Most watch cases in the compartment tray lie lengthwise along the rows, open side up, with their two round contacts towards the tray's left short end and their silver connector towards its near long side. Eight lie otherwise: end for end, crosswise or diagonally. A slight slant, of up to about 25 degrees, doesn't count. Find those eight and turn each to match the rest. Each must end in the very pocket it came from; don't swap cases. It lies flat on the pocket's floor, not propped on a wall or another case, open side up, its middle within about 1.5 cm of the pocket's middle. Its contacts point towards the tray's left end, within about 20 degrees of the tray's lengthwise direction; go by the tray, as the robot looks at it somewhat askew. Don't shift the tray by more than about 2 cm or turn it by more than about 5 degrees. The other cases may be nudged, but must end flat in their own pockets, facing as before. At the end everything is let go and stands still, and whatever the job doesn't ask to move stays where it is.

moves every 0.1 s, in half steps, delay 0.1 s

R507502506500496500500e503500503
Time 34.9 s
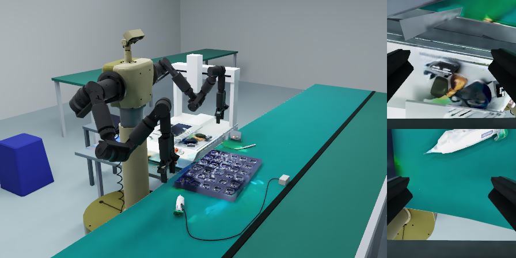C520 R472689596503600498467500406079e423653586 L545691793499600501466500406079e512656822

R523504521502486499500e514496508
R541508542506470500500e525492516
R559510561508456499500e537486525
R570514580508448499500e546480532
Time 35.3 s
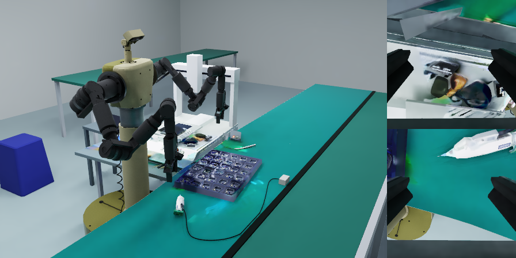C520 R476690601503600501479502402079e425652588 L545691793498600501467500406079e512656822

R575516592508442499500e552474536
R574516596506436498500e553468540
R570518596501434497500e553464544
R565518589497436497500e551460545
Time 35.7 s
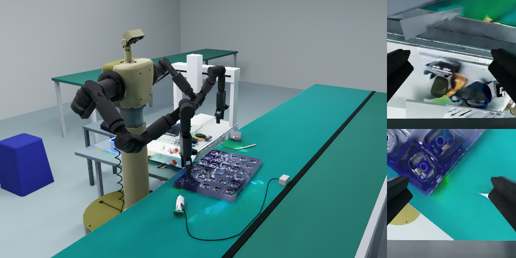C520 R493695622501600509530508405079e437646597 L545691793498600501467500406079e512656822

R559520578494438496500e548458544
R553520563492444496500e541458542
R545518547490452497500e535462538
R537514535490462497500e526468531
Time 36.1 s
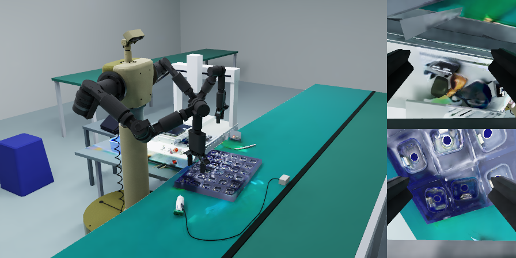C520 R504699638499600505570504428079e446638606 L545691793498600501467500406079e512656822

R527510522492472496500e518474521
R516504509495484498500e509486512
R509500501e504494505
R504500499
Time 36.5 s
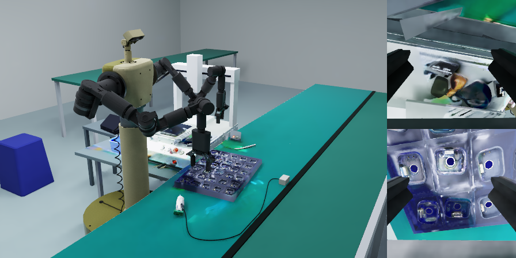C520 R508701642500600501581501442079e450633610 L545691793498600501467500406079e512656822

hold
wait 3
R502504499500500500460
R503508503500500500460
R504510505500500500460
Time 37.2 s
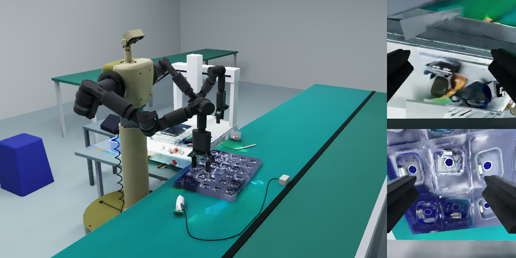C520 R509702642500600501582500442059e450633611 L545691793498600501467500406079e512656822

R502510506500500500460
R502510506500500500471
R504510505500500500486
R505510507
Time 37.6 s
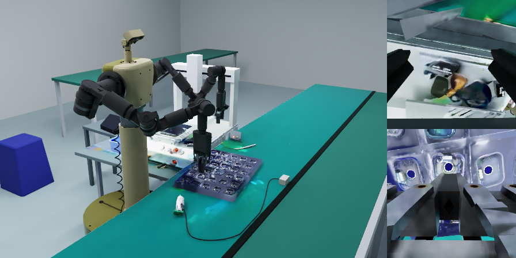C520 R510703644500600501582500442000e450633612 L545691793498600501467500406079e512656822

R503510507
R502510506
R502510506
R503514509
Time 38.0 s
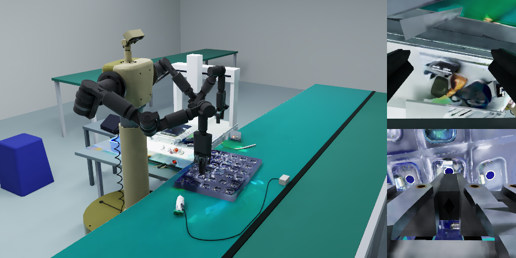C520 R511706645500600501581500442000e451634613 L545691793498600501467500406079e512656822

R506518511
R505512507
R501512502
R500514500
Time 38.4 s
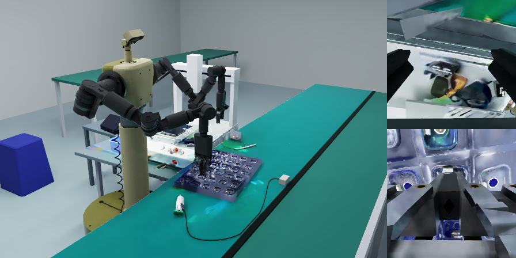C520 R511709647500600501581500442000e451635615 L545691793498600501467500406079e512656822

R500514500
R500512500
R499510498
R499506498499500498524
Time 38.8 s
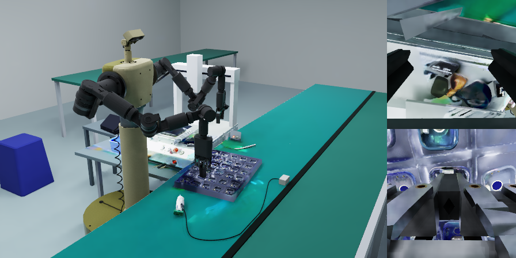C520 R511711647500600501581500442000e450636615 L545691793498600501467500406079e512656822

R500504500499500498524
R500502500500500500520
R500498500500500500512
R501486497500500500512
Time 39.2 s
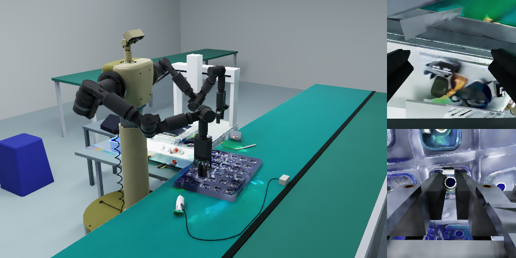C520 R511712647500600501582500443011e450637615 L545691793498600501467500406079e512656822

R501476497500500500512
R500474496500500500512
R497474493500500500512
R498486494500462500512
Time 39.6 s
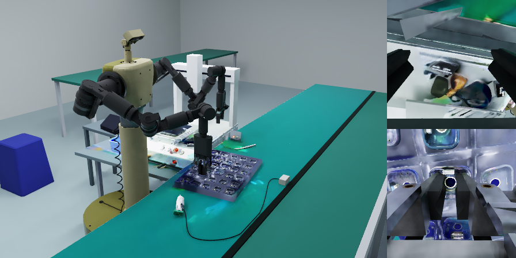C520 R511708646500600500582500443011e451635615 L545691793498600501467500406079e512656822

R501496497500424500512
R502498499500416500512
R500498500500416500512
R500500500500416500512
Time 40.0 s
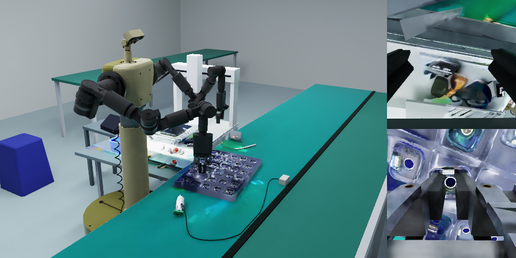C520 R511707646500600501600500495011e451632613 L545691793498600501467500406079e512656822

R502500499500416500512
R500498500500416500512
R500498500500416500512
R502500499500416500512
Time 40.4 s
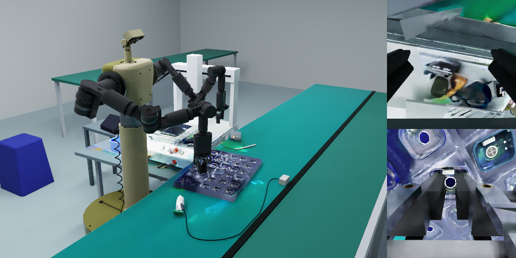C520 R511707646499600501581500558011e452630611 L545691793498600501467500406079e512656822

R502500499500416500512
R500498500500454500512
R500498500500494500512
R500500500500500500512
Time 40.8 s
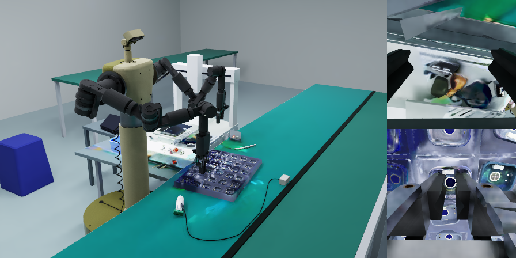C520 R511707645499600501547500588011e452628611 L545691793498600501467500406079e512656822

R500500500500500500512
R498508494500500500512
R497516491500500500512
R497512493500500500512
R499512498500500500516
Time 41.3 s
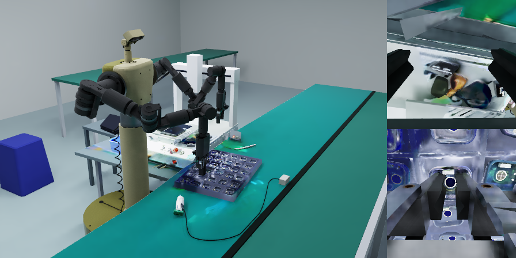C520 R511708644499600501548500588011e451628610 L545691793498600501467500406079e512656822

R500514500500500500516
R500514500500500500516
R500510500500500500516
R500508500500500500516
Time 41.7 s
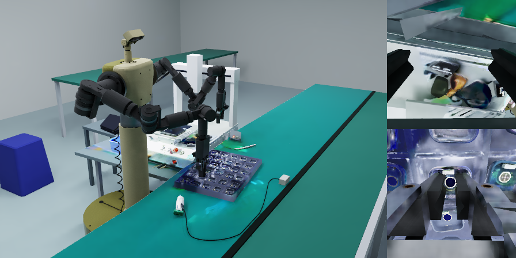C520 R511711644499600501548499588011e451630610 L545691793498600501467500406079e512656822

R500506500500500500496
hold
hold
hold
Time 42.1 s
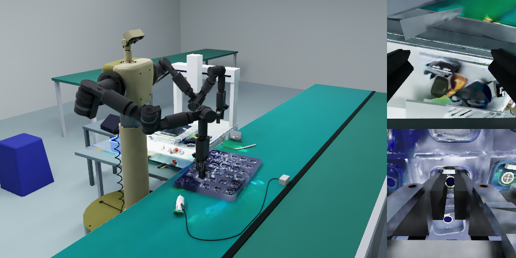C520 R511712644499600501548499588007e451630610 L545691793498600501467500406079e512656822

hold
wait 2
R500488500500500500494
R500476500500500500494
R500472500
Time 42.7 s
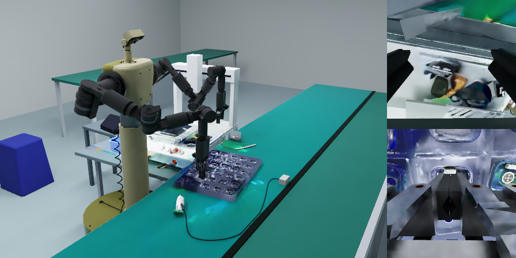C520 R511711644499600501548500588000e451630610 L545691793498600501467500406079e512656822

R500470500
R500482500500536500500
R502496499499574498500
R500500500499544498500
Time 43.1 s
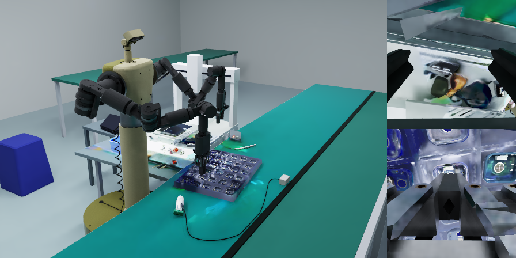C520 R511706644499600501558500581000e452628610 L545691793498600501467500406079e512656822

R498500501500506500500
hold
hold
R503498544500496500500e510502533
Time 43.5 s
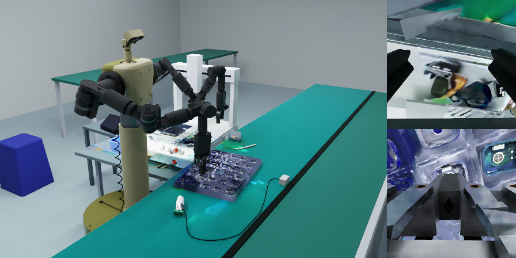C520 R511706644500600501573499568000e452629611 L545691793498600501467500406079e512656822

R504492625500484500500e525502591
R497490642500480500500e523502602
R496492576502490499500e511500553
R499498513
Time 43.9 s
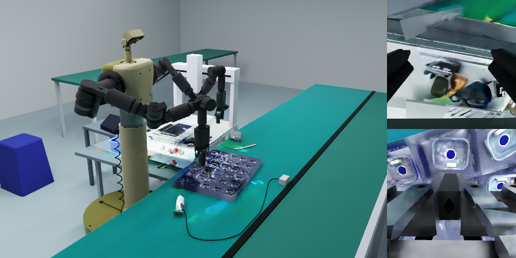C520 R511704665501600501566499575000e455629624 L545691793498600501467500406079e512656822

hold
hold
hold
R491506505
R481510511
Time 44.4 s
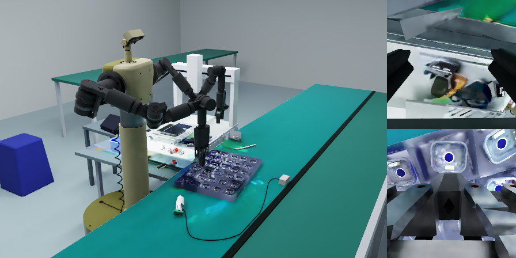C520 R511704665501600501566499575000e455629625 L545691793498600501467500406079e512656822

R480512514
R485508510
R488510509
R488514509
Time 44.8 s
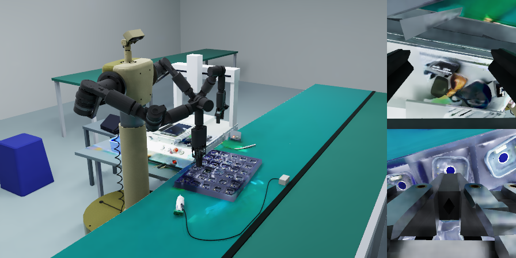C520 R507707668500600501566499575000e454632624 L545691793498600501467500406079e512656822

R491512505
R497514503
R498516501
R500514500
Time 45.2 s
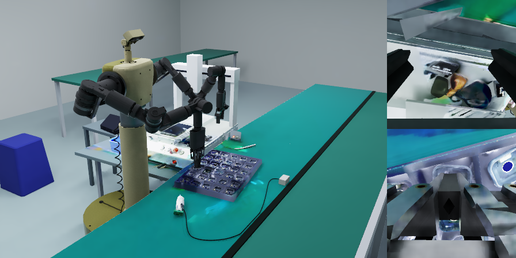C520 R505709669500600501566499575000e453634624 L545691793498600501467500406079e512656822

R500512500
R500510500
R500506500498500501524
R500504500498500501524
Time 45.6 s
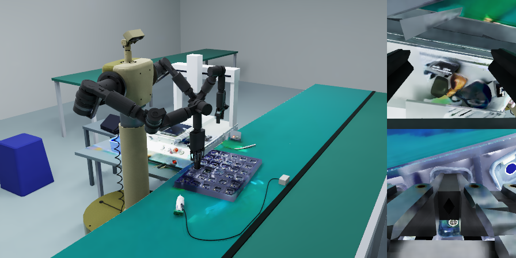C520 R505712669500600501566499575002e453635624 L545691793498600501467500406079e512656822

R500500500500500500520
R500498500500500500512
R500486500500500500512
R500476500500500500512
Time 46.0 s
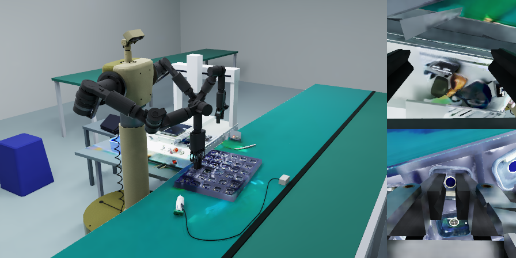C520 R506712669500600501566499575011e453635625 L545691793498600501467500406079e512656822

R503474497500500500512
R504474492500500500512
R502486495502548499512
R500496500502594499512
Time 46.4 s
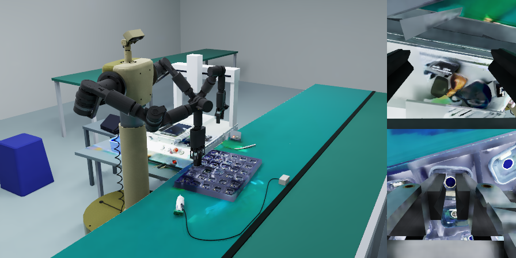C520 R506708668500600500566500575011e454633624 L545691793498600501467500406079e512656822

R500500500500602500512
R501500502500602500512
R499500503500602500512
R500500500500602500512
